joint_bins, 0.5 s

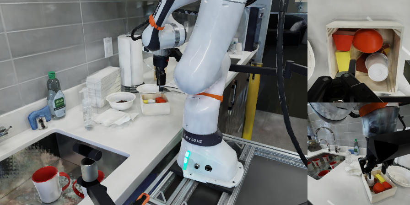R joints -1 -11 -43 -154 -17 151 -71, 320 -294 130, 7 -8 -99, -64 76 -11, 65. Camera -239 672 526, 48 -78 -39, -85 -52 0

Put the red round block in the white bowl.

131 137 125 127 138 136 121 188
